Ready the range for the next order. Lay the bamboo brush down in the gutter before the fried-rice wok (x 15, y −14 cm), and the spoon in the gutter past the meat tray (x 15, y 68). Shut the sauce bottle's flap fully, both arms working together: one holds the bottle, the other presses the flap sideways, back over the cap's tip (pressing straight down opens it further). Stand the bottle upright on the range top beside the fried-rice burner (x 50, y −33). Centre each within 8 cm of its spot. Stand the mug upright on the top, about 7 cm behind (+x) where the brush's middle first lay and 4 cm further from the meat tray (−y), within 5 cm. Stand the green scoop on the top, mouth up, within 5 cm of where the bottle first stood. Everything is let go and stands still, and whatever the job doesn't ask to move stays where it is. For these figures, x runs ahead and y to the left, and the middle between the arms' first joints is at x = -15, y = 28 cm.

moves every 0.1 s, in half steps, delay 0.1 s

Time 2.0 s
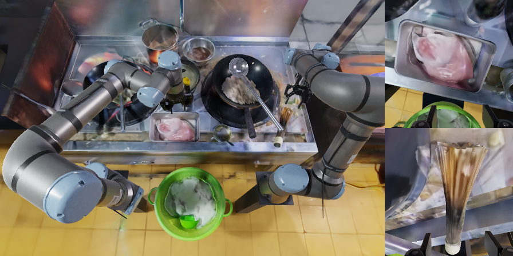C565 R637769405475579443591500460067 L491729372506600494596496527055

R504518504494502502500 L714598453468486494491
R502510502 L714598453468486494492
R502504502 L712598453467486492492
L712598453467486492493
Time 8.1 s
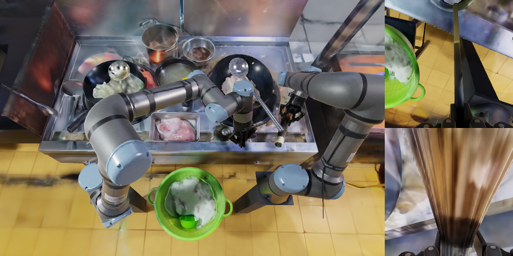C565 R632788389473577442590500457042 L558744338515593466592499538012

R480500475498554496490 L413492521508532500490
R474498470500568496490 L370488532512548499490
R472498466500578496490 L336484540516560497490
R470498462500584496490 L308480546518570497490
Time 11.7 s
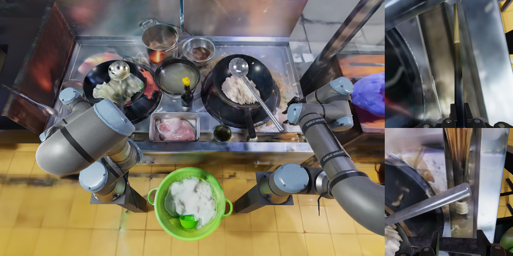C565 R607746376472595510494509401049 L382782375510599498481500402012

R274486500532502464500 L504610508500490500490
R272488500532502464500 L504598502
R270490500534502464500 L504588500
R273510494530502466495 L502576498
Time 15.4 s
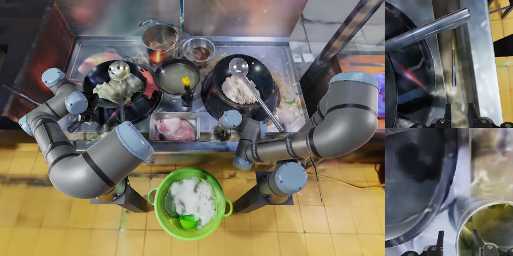C565 R542780383501593536499536407021 L380746376510599499486500401023

R500502502500500500479 L498456498
R500492496500500500493 L498478498
R503476488500500498493 L498490500
R501456484490500499493 L498496500
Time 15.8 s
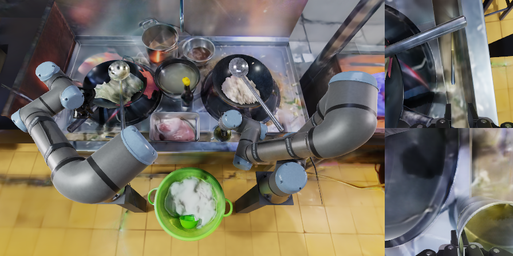C565 R542780383501593536500536407006 L380741376510599499486500401023

R501436484482500499494
R497426490466500502495
R498424500454500503495
R498424506444500501495
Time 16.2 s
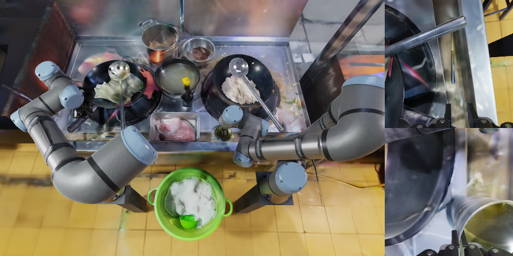C565 R542773381502596527500527404006 L380740376510599499486500401023

R499426512438500502495
R499426514436500502495
R499428514436500502495
R499438512446500503495
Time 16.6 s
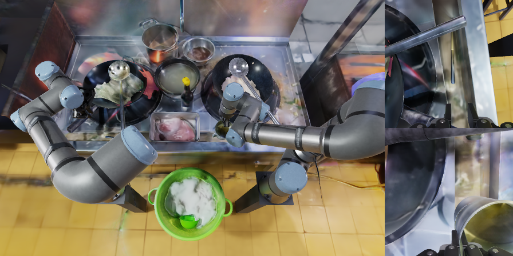C565 R542765382502600502500502400006 L379741376510599499486500401023

R499448510456500503495
R498464508472502502495
R498476504482502501495
R498486502490500501495
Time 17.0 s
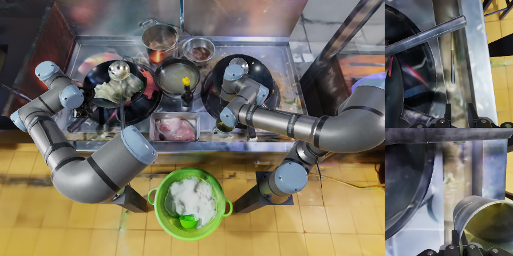C565 R542760383501599485500485401006 L379741376510599499486500401023

R498492500
R498494500
R498496500
hold
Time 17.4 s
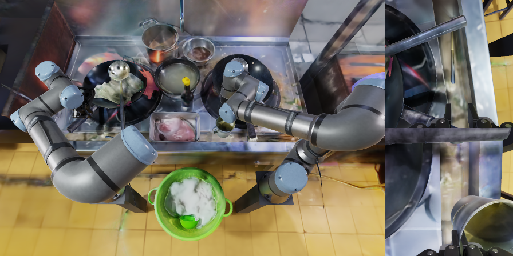C565 R542759383501598483500483402006 L379741376510599499486500401023

hold
hold
hold
hold
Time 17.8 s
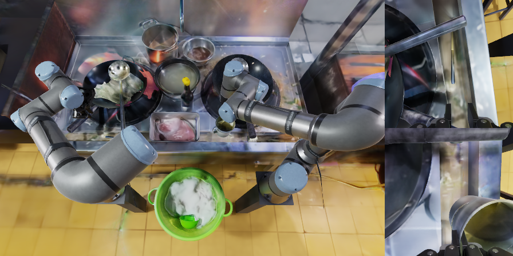C565 R542759383501598482500482402006 L379741376510599499486500401023

hold
R502488502
R502474506
R509436511
R513402519
R538374530
R562358538
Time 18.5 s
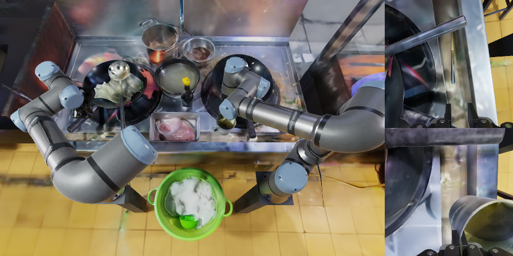C565 R543751385501598482500482402006 L379741376510599499486500401023

R605376548
R644398555
R676432559
R700460562
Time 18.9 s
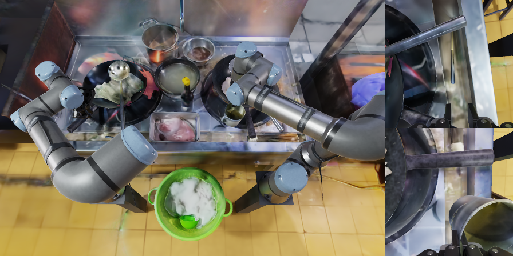C565 R556737391501598482500482402006 L379741376510599499486500401023

R712478563
R720490563
R724494562
R726498562
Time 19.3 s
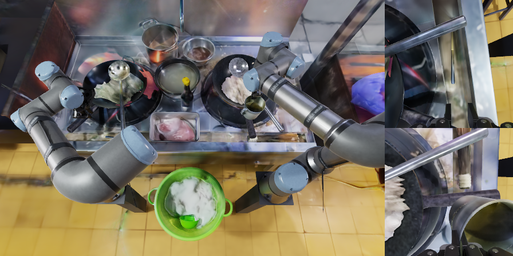C565 R581734399500598483500483402006 L379741376510599499486500401023

R726500562
R726500562
R726504562
R726506562
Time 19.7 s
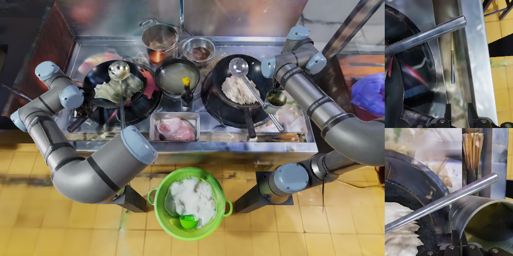C565 R608734407500598483500483402006 L379741376510599499486500401023

R712530557
R698552554
R659592544
R626626534
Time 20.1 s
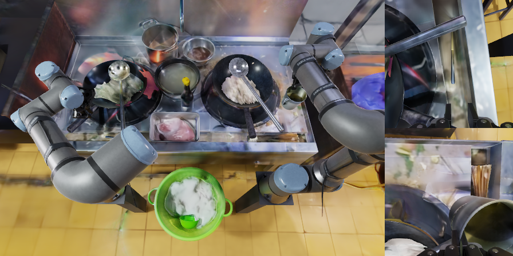C565 R633738414500598482500482402006 L379741376510599499486500401023

R584656523
R553676511
R528682504
R516682499
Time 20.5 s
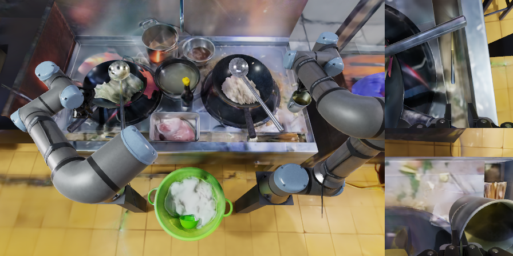C565 R643756417500598483500483402006 L379741376510599499486500401023

R508656498
R504630496
R502596496
R502572496
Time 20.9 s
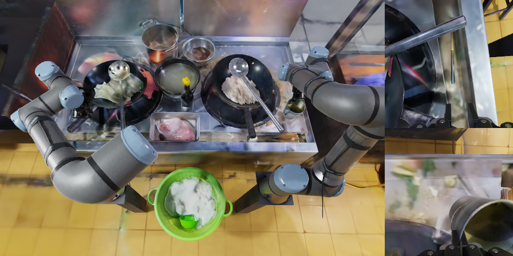C565 R643774417500598483500483402006 L379741376510599499486500401023

R502548496500500500529
R502530498500500500529
R502518498500500500529
R502510498500500500529
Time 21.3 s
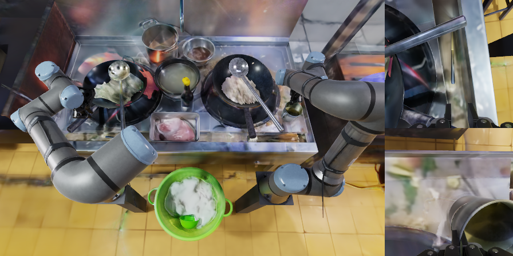C565 R643779417500599483500483401010 L379741376510599499486500401023

R502506498500500500524
R502504496500500500507
R500504498
hold
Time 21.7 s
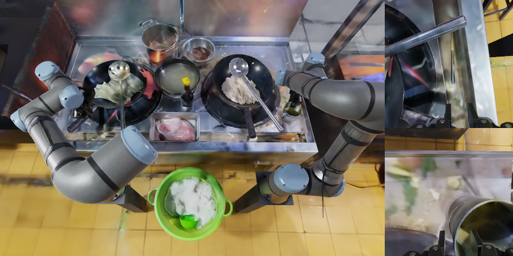C565 R644780417500599483500483401035 L379741376510599499486500401023

hold
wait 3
R500488502 L510492501
R500476504 L518484501
R498440508 L546462505
